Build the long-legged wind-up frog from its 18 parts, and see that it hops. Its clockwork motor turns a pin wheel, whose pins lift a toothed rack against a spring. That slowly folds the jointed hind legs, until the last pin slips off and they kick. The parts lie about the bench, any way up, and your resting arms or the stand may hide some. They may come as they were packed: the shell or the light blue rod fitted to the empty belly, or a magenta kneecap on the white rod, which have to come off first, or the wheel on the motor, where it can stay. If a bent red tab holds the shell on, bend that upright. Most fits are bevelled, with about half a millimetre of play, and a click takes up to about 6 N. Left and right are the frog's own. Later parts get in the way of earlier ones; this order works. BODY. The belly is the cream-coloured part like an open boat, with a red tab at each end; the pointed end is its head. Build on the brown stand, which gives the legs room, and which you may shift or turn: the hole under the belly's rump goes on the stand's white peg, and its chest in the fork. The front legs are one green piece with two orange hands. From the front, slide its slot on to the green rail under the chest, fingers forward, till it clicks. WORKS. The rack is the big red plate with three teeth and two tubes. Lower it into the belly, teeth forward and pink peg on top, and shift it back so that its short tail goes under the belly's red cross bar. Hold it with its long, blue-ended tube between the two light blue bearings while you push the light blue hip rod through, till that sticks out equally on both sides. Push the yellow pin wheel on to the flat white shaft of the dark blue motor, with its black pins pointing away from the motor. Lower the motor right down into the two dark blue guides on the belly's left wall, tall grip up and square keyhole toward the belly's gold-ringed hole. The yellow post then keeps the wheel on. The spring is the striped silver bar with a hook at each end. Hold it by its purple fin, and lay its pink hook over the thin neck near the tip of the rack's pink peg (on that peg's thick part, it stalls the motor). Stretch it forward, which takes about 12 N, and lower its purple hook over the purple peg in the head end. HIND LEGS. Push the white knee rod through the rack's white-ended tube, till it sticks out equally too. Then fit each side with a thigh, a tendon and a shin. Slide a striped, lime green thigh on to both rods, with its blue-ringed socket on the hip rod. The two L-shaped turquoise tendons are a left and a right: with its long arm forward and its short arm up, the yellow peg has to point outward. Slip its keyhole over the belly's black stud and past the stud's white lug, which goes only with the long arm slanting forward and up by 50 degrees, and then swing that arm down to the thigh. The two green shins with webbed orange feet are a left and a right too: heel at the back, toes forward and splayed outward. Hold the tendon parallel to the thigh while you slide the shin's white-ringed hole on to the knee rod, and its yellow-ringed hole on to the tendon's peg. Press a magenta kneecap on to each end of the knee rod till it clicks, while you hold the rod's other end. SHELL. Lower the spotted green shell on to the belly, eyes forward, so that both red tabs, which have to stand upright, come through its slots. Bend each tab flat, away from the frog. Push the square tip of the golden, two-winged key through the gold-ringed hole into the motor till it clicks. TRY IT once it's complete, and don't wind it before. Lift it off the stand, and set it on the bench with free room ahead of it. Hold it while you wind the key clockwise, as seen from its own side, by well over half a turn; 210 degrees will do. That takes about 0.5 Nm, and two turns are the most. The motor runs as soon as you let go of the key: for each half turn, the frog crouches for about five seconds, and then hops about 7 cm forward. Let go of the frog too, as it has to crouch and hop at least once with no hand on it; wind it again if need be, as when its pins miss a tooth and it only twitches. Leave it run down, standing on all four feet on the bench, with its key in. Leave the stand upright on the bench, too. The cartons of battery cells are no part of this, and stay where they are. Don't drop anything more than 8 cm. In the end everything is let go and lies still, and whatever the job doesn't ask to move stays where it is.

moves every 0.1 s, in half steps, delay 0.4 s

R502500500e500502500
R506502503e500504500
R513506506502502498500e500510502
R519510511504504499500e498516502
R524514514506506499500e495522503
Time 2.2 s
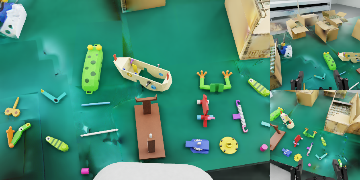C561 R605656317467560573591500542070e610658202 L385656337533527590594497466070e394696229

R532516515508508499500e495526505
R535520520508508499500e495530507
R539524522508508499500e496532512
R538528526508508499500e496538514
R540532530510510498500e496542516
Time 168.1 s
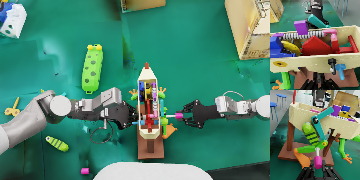C561 R520733351403525502496477597017e609663296 L493731350587549507503508400006e387657292

R490498498e501510494
R490498498
R490500498
R492500499
R490500498
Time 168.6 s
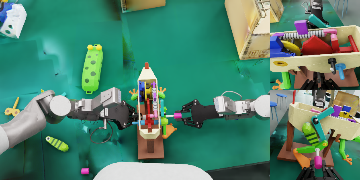C561 R519733351403525502496477597017e608663296 L492731350587549507503508400006e387657292

R490500498
R492500499
R490500498
R488500498
R490498498
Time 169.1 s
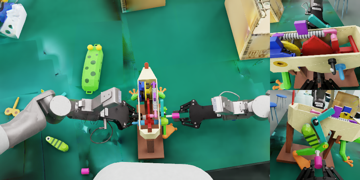C561 R518733351403525502496477597017e608664296 L492731350587549507503508400006e387657292

R500500500
hold
hold
hold
hold
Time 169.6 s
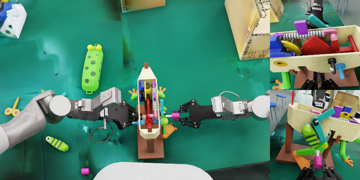C561 R518733351403525503497477597017e608664296 L492731350587549507503508400006e387657292

L500500498500500500514
R496500499 L500500498500500500512
R496500499 L476486496500500500509
L452474499
L423480498503502517500
L408492492507508533500
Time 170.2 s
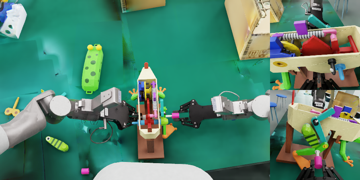C561 R517733351403525502496477597017e608664296 L493731349587549507503508400012e387657291

L397506488512514550513
L393518485515516563513
L393518483514516567516
L394518481514518565510
L396518482514518565514
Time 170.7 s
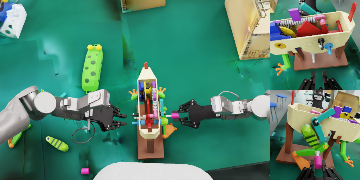C561 R517733351403525502496477597017e608664296 L477730346577564503496510401019e381650286

L396520480512516565509
L396520478512518565506
L396522478512518565500
Re505508493 L396524476512518567500
Re505508491 L397526474512518567500
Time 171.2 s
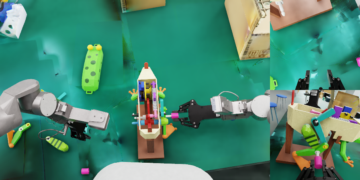C561 R517733351403525502496477597017e608664296 L445738341521598505471512405044e380639284

L442516481504512537500
L486506488498504510500e500506502
L499496504e493508493
hold
hold
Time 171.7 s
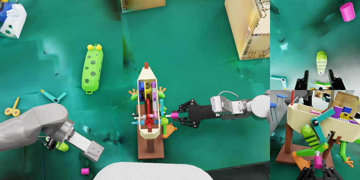C561 R517733351403525502496477597017e608665295 L422744336472595515454501411046e383634288

hold
hold
hold
hold
hold
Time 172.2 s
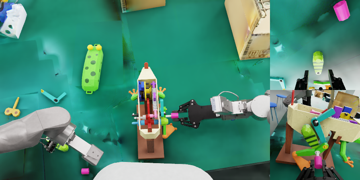C561 R517733351403525502496477597017e608665295 L421744335470594515453500412046e384635289

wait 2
L489518504500500500495
L481536507500498500495
L481542503498498500490
L488540502498500500493
L496524501e496526497
L499510496e495518495
L503502496498500500476
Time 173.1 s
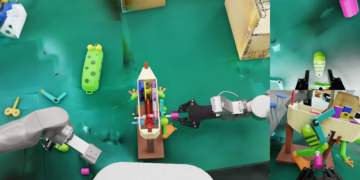C561 R517733351403525502496477597017e608665295 L419748337470594516454501411041e384637289

L502500498498500500476
L504500499500502500485
L502500500500502500488
L502500498500500500488
L500500498500500500488
